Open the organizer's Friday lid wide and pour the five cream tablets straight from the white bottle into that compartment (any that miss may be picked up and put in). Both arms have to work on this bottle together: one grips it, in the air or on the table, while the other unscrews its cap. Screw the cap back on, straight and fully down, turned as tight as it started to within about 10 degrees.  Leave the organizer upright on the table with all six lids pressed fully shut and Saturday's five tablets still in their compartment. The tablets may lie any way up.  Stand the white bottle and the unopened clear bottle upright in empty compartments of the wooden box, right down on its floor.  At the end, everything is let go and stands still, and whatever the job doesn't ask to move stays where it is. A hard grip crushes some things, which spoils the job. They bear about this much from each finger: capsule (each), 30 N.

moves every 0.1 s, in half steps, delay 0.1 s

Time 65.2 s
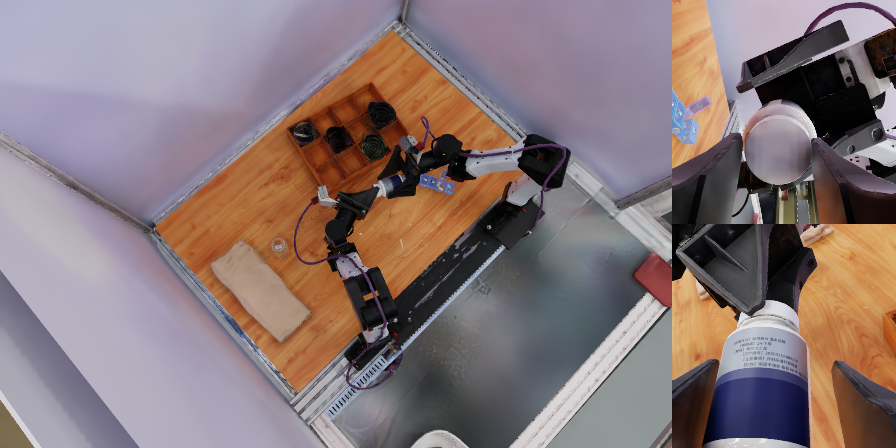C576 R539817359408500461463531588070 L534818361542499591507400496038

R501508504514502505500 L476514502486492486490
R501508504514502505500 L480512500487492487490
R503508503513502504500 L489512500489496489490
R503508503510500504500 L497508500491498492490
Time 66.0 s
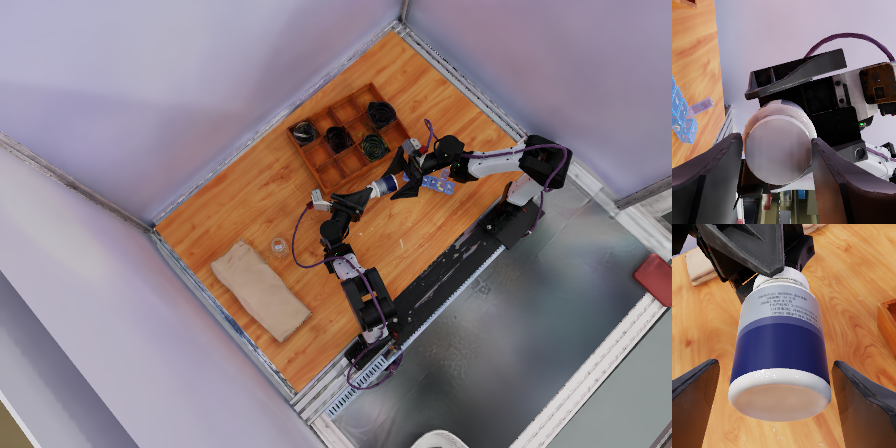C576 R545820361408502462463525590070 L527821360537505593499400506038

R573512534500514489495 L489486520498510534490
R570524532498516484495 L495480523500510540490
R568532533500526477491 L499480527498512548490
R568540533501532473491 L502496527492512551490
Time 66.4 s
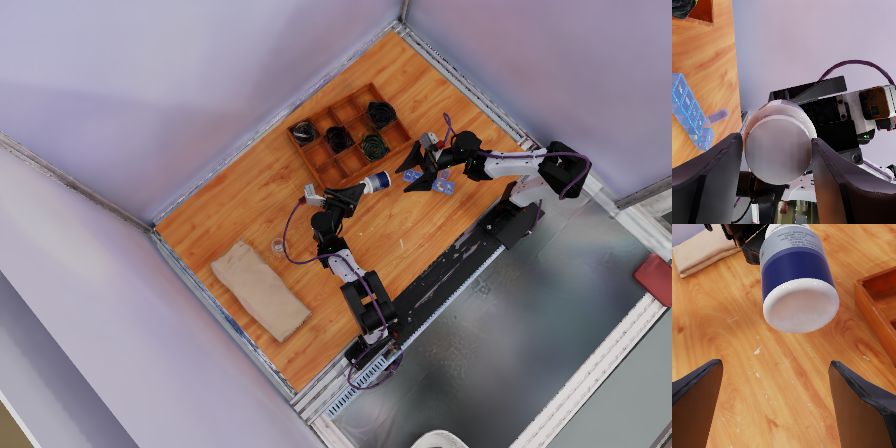C576 R554819366405504469471523593064 L524818364537511592512401507038

R575554537500538466486 L502508533482514555490
R578562546501546462491 L505516532479514558490
R578574551499548458486 L506522531477514561490
R581584549497550455491 L503530528475512560490
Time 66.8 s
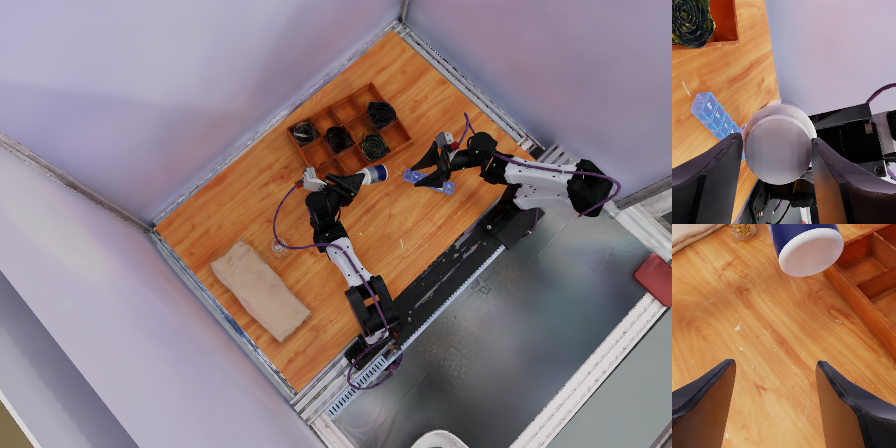C576 R564820369402513487489519598048 L523814371536525590537408511038

R584586551495552453485 L499538530472512560490
R585586550495552453491 L495548531471512561490
R588584550497552455486 L493548533472512563490
R591584550497552455491 L495542534475514563490
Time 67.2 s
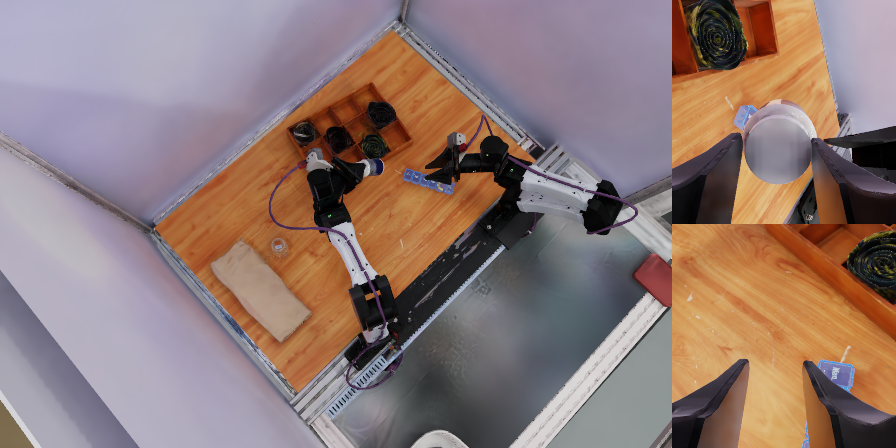C576 R574826376404527509514516598032 L521814377530542586561422517038

R593584548495552456485 L496534535480516564490
R592578546497552458491 L495530540481516562490
R595576546497554458487 L495534540481516562490
R598580545498554456492 L495538540480514561490
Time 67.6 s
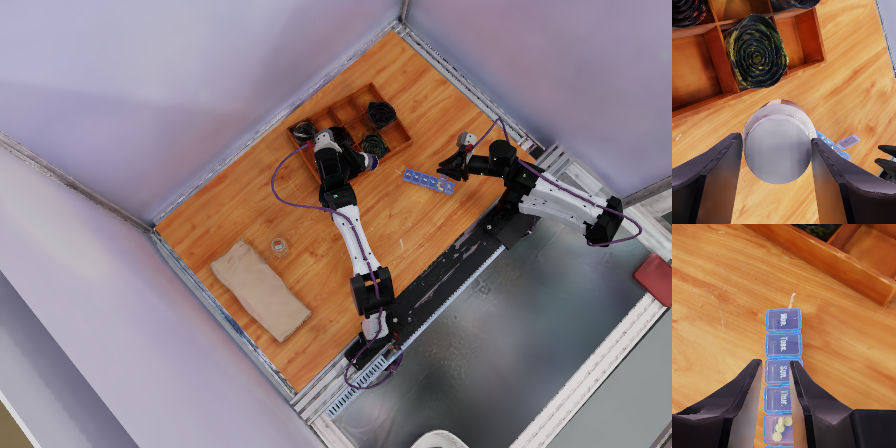C576 R585832382413539531537509592016 L520814384520555581580443518038

R578566534495542465494 L496540524482512547490
R573560532497540469491 L496540524482512547490
R568550530497538472491 L496538527484512545490
R558540526498532479500 L496528530489512540490
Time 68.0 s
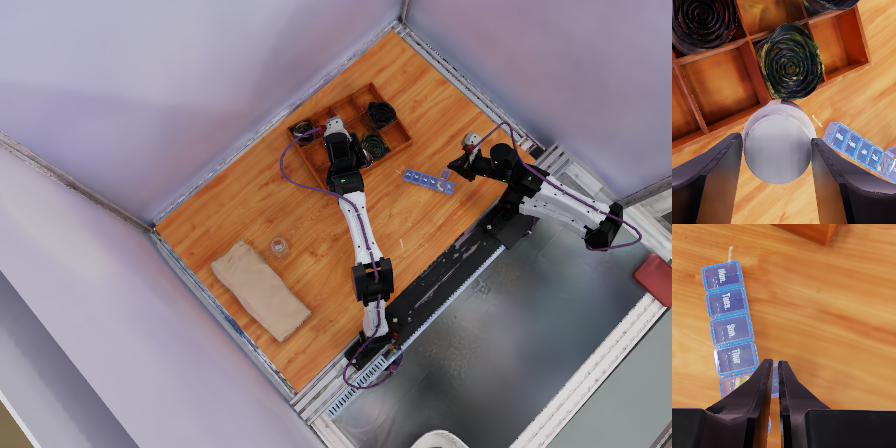C576 R594839387426549546554502584000 L519817389510564576591463518038

R543530516497524483500 L500532531486512543490
R528524511496516490500 L499538524482512544490
R518520507496512493500 L495532526485510541490
R514516505494508494500 L500532523488510536490
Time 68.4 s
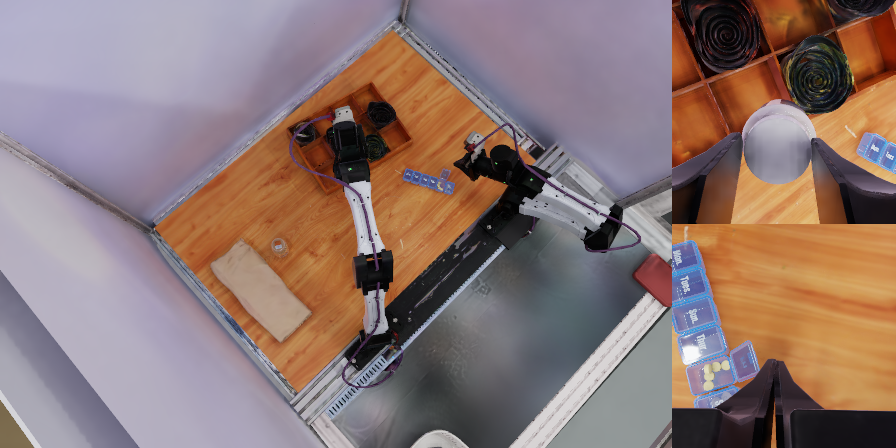C576 R598841389432552552559498580000 L518819394501568573597481516038

R513516504496508496500 L502532516488510530490
R511514503494506497500 L502524518492510526490
R510512501494506497500 L503518523493510524490
R506508500496504499500 L507518521493510521490
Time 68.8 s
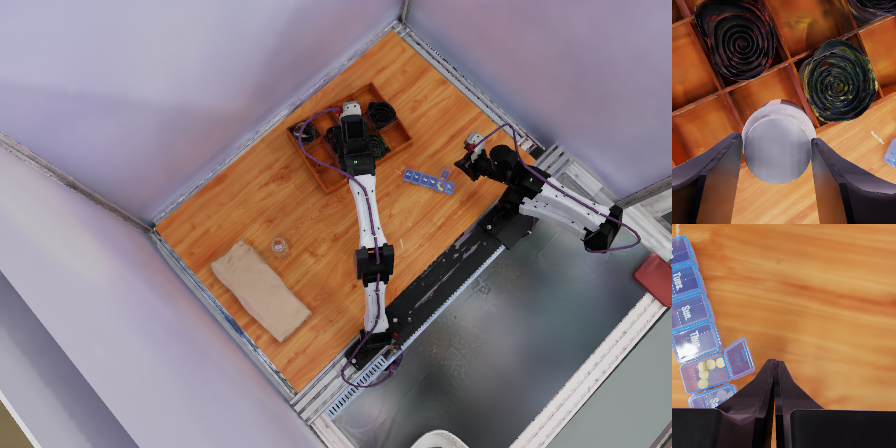C576 R599842389434554553561497579000 L518821396495570571599492514038

R501504499 L509520523493510521490
L510522515495510517490
L509522508493510513490
L507520504494508509490
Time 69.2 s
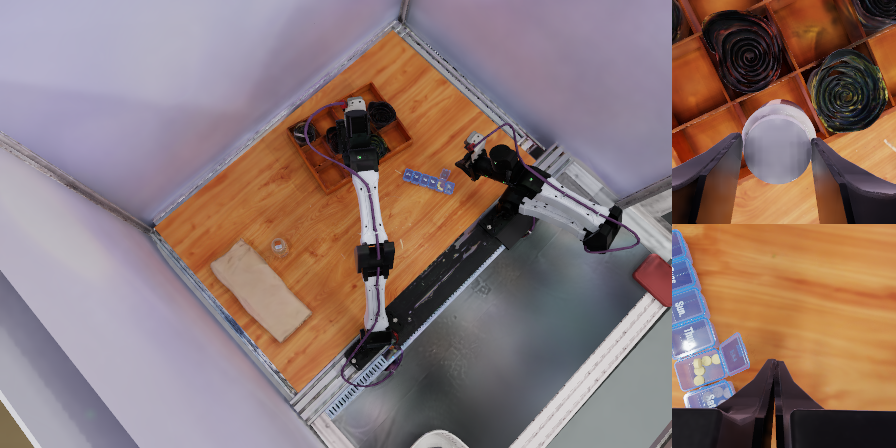C576 R600843389435554553562497579000 L518821399492571570599498513038

L506518506496506507490
L507518507497506506490
L507518507497506506490
L509516508497506506490
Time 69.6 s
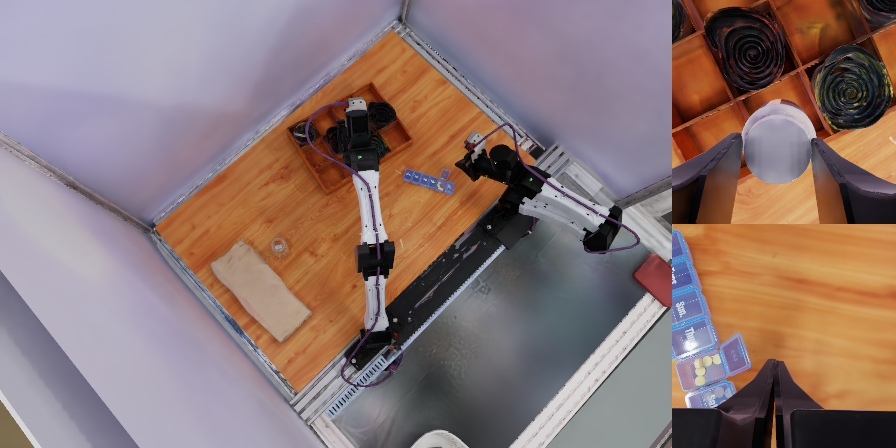C576 R599843389435554553562498579000 L518821398492571570599500512038

L507512507499506504490
L506504506
L501494501
L499490501
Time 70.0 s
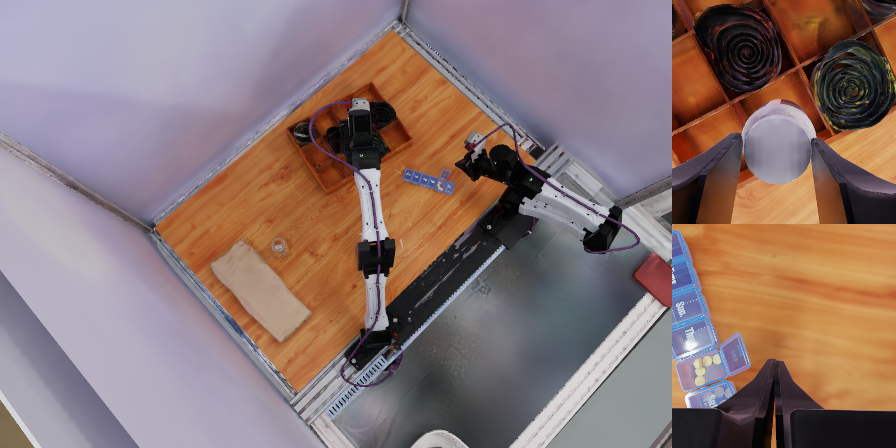C576 R600843389435554553562498578000 L519824399492573568600502509038

L499490501
L499490501
L499490501
L499492501
L499492501
L499492501
L499492499
L499494499
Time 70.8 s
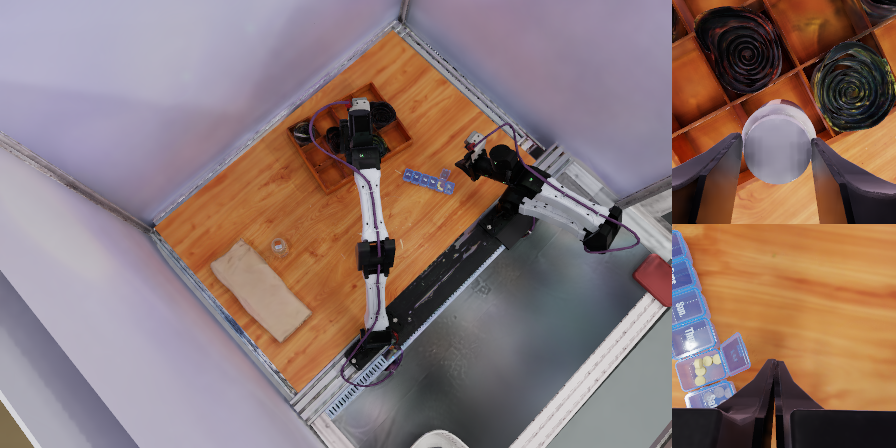C576 R600843389435554553562498578000 L519824399492572569600502509038

L499494499
L500494497
L500496497
L499496496
L497508511508498500490
L497520525518498501490
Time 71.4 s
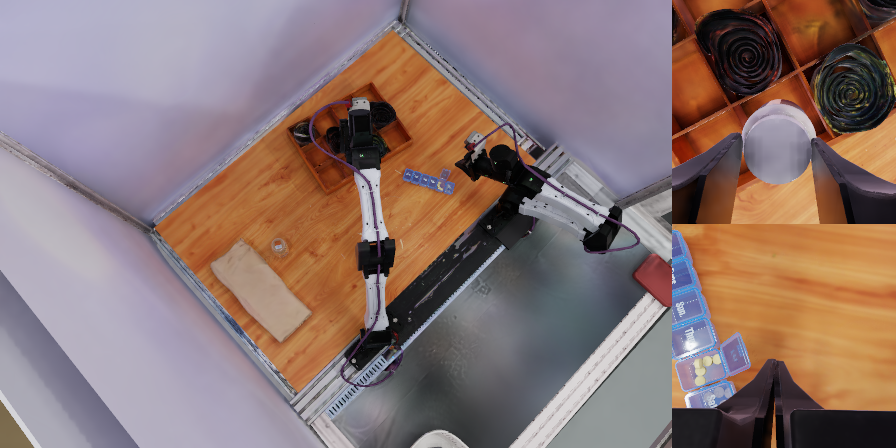C576 R600843389435554553562498578000 L519824400492572569600502509038

L499544521516498501490
L499554518513500501490
L499550516511500500490
L500546511508500500490
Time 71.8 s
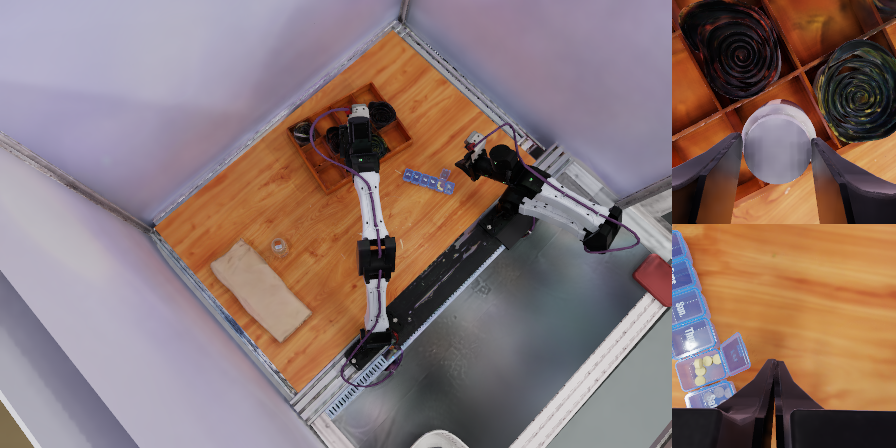C576 R600843389435554553562498578000 L519836400492571570600502509038

L500534508508500500490
L499512510508500500490
L499506507506498500490
L500502503
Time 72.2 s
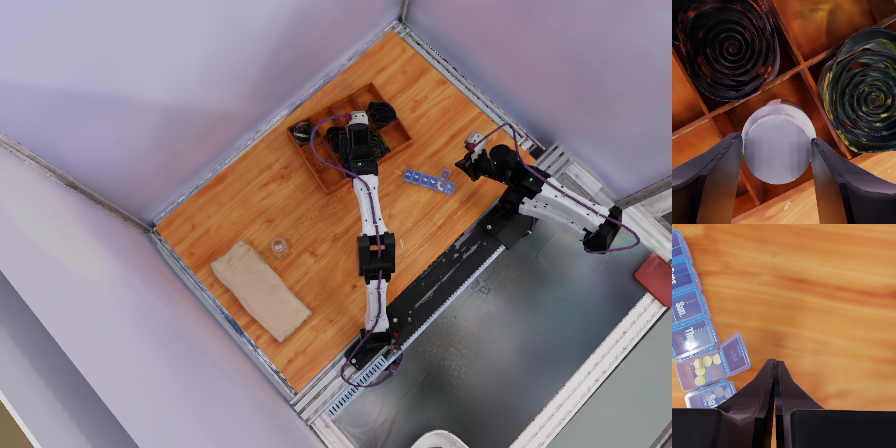C576 R600843389435555553562498578000 L519842400492570571600502509038

L501510499500500500490
L501518493
L500512494
L501516493497500500490
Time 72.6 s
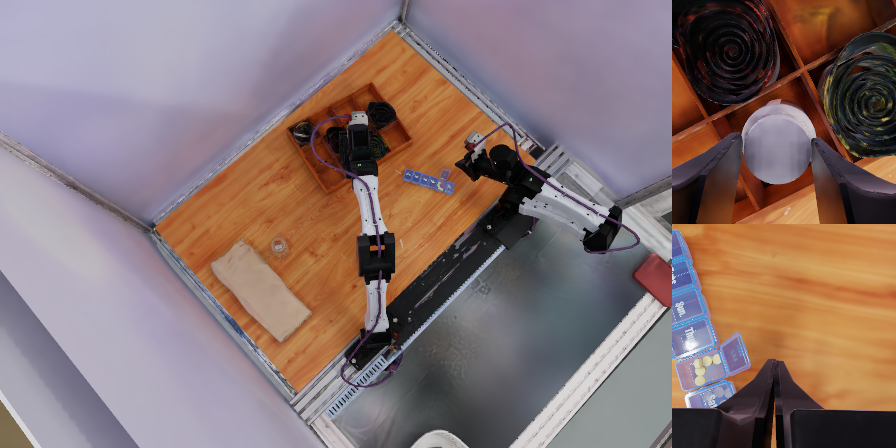C576 R600843389435555553562498578000 L519843400492570571600502509038

L501516490496498499490
L501516490
L501516490496500499490
L501512493
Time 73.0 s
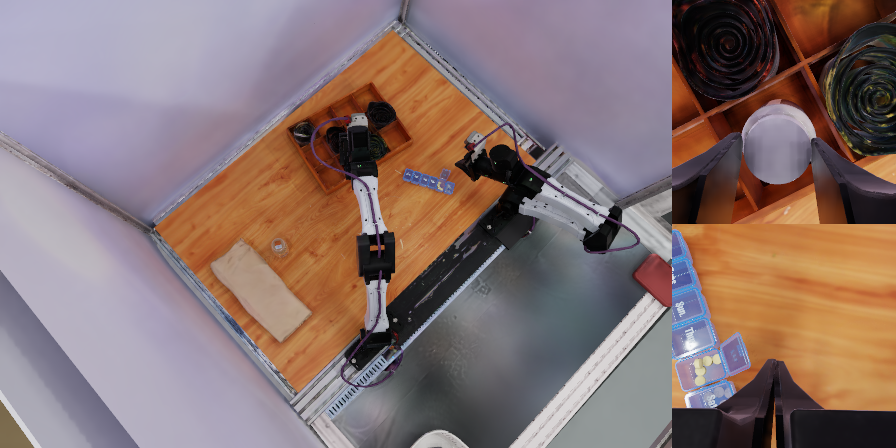C576 R600843389435555553562498578000 L519846399492571570600502509038

L501504496
L501504496
L500504497
L500504497
L501504496
L501504496
L501504496
L500504497
L501504496
L501504496
L501504496
L500504497
L500504497497498500523
L500504497497500500523
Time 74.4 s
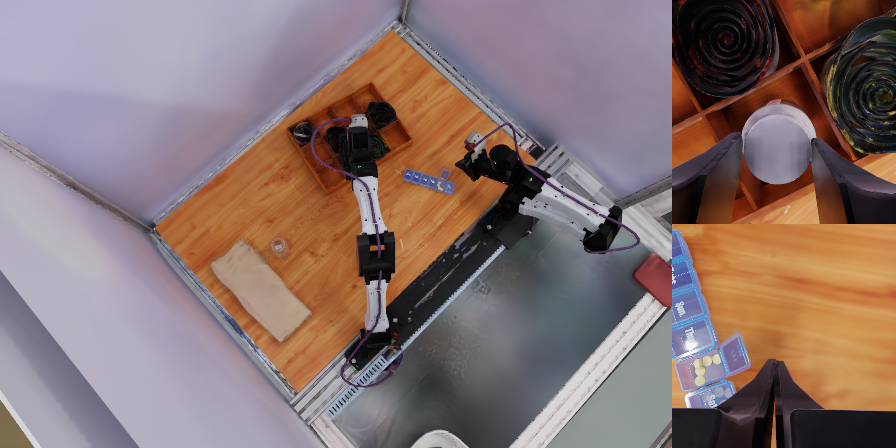C576 R600843389435555553562498578000 L519846399492571570600502509040

L501504496497500500520
hold
hold
hold
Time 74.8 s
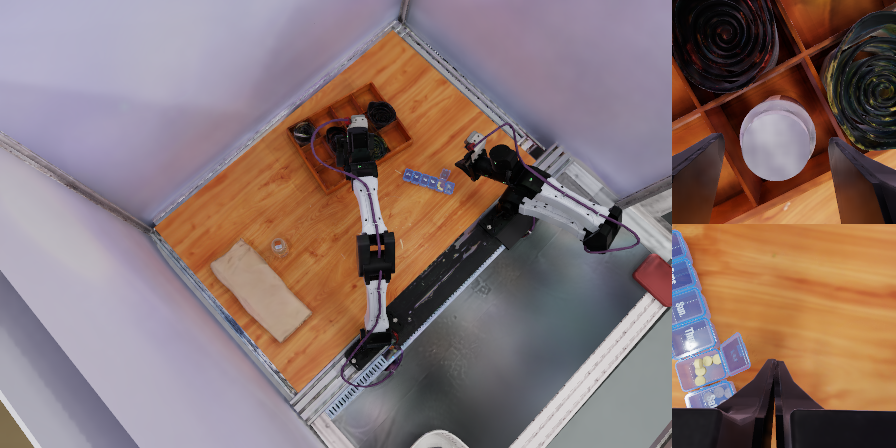C576 R599843389435554553562498578000 L519847398492572569600502509060

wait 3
L501478484497498500500
L502458466494498500500
L492432451497494500500
L481406442504490501500
L462418433507484501500
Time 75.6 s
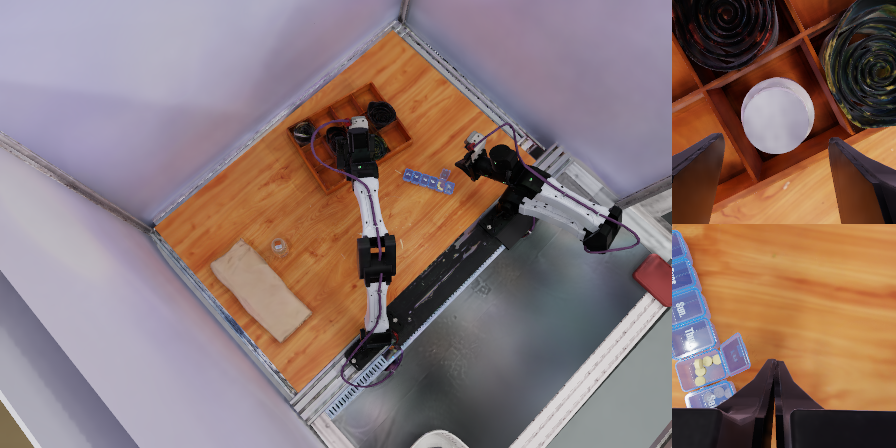C576 R599843389435554553562498578000 L520840393492574567600502509060

L445444427504480501500
L436476429501476501500
L433496429497474500500
L440502430497476500500
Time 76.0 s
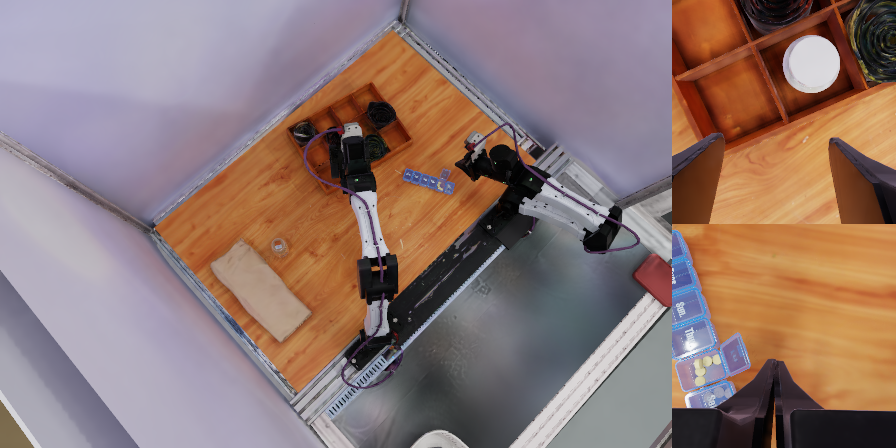C576 R599843389435554553562498578000 L511832381485572567598503519060

L444494431499478499500
L443486430503478500500
L440482430503476500500
L441486429503476500500
